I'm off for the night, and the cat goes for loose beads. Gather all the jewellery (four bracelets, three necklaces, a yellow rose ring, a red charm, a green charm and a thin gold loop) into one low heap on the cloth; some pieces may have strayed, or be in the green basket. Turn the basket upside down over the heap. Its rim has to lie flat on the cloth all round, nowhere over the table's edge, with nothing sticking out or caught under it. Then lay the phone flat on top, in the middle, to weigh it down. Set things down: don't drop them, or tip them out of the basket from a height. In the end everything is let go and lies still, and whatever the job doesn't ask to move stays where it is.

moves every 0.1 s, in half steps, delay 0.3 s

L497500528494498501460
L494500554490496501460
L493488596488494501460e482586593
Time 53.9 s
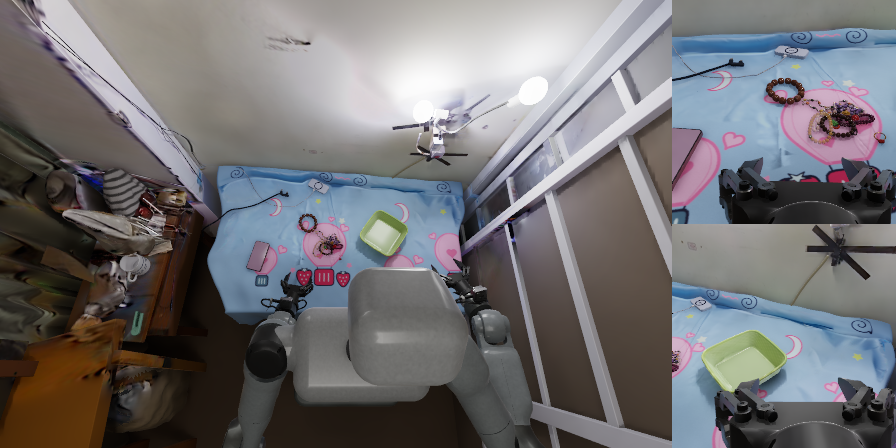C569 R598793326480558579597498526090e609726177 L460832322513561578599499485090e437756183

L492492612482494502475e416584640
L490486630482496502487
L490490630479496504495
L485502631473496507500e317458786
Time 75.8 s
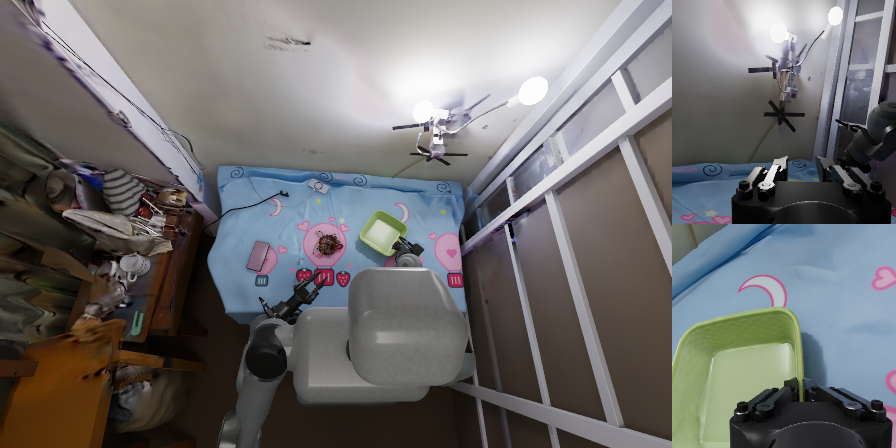C569 R569850363503581558578535448007e591786231 L486800314572493569567484428038e433758186

R473440485526490555494 L500500500500500500515
R452446483526490555494 L500500500500500500506e486496502
R434458481526490557494e530470465 L524498517500496500500e499506506
R426466482526490559494e526480483 L549496534500494500500
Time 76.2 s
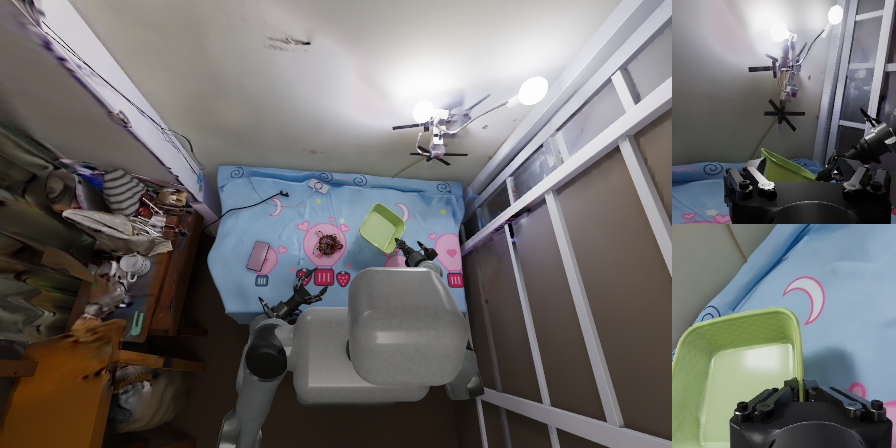C569 R563837364473566570563567462007e598781222 L486800314572493569567484428085e433758186

R424474479526488557494 L580488555500492498500
R422474481526488559494 L595486569500490500500
R427476486522490553494 L595482565502490498500e526542535
R434478493519492546494 L584484558502490498500e506536539
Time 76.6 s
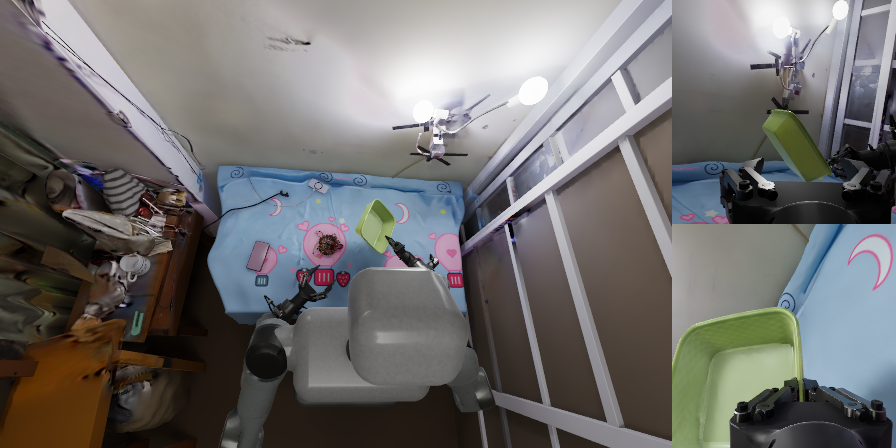C569 R549824362445531578530594484007e601777216 L493800319570495571570484430088e435761187

R446482496514492536494 L568492540500494500500
R458488497511494527494 L553492532
R478492500506498515494 L526496519e488514521
R490500501 L507498507e474504513
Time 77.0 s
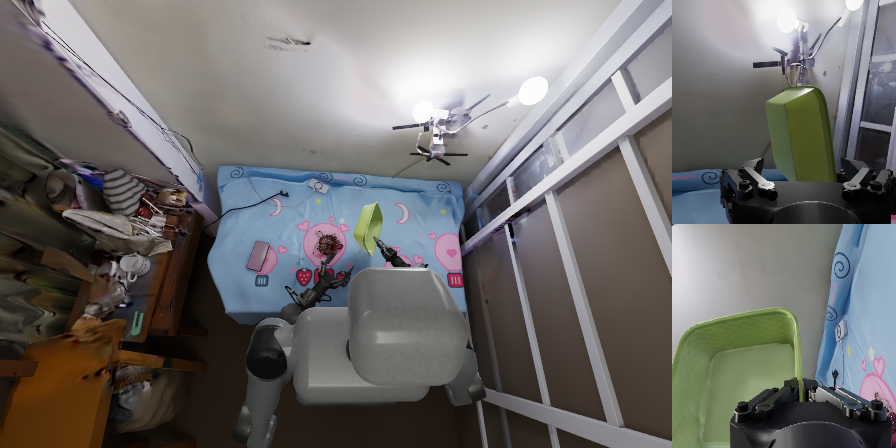C569 R535818359434496575495600501007e597780220 L510799331565495576575485435088e441769193

hold
hold
hold
hold
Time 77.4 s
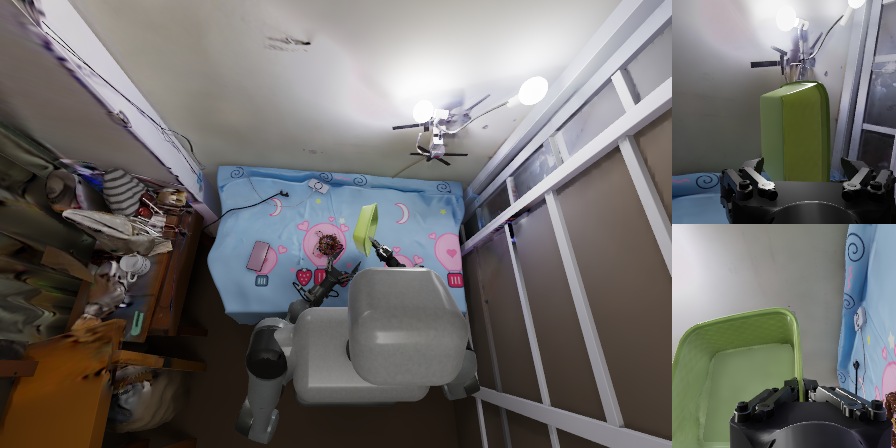C569 R531816359434487574486599505007e594783223 L514798334564495577575484436088e442772197

L522498523502498498500
L543494545506498497500
L547492545507498495500e494536558
L536496536e472528555
L523502515
L509500505
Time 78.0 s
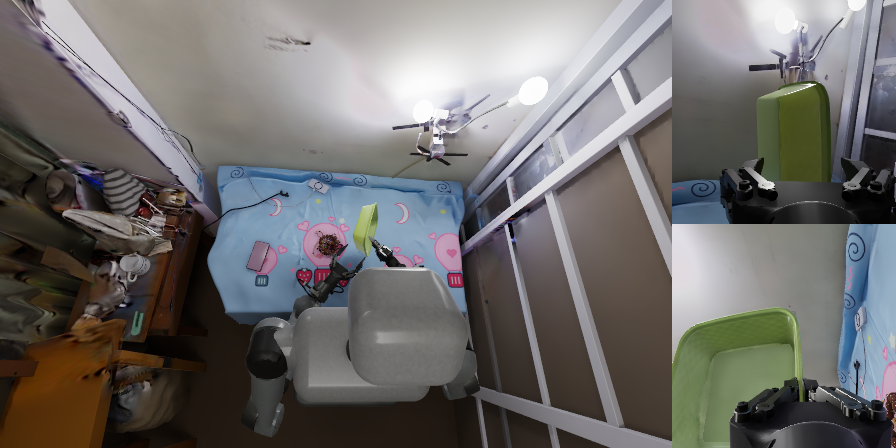C569 R531816359434487574486599505007e594783223 L519797340563491578576485437088e444775200

L500504500
hold
L500502500500500498460
L500502500500500498460
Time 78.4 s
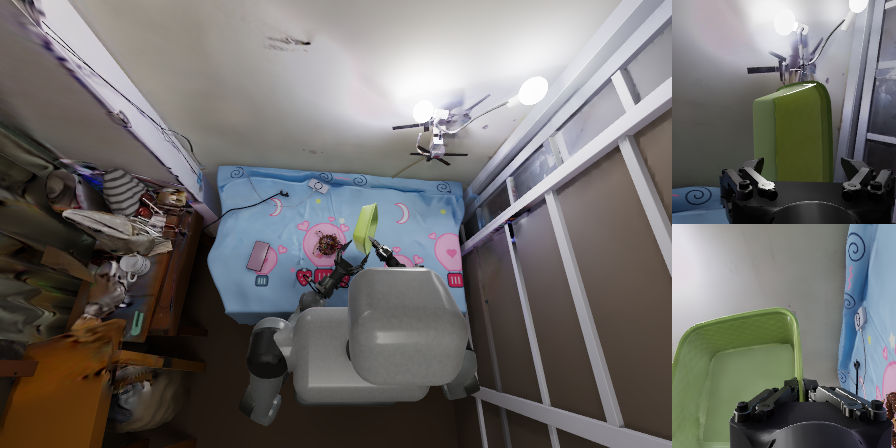C569 R531816359434487574486599505007e594783223 L523796343563490577576485437088e441778206

L500500500500500500460e477500511
L500498502500500500460e477500511
L500498500502502500460
L500498500500500500460
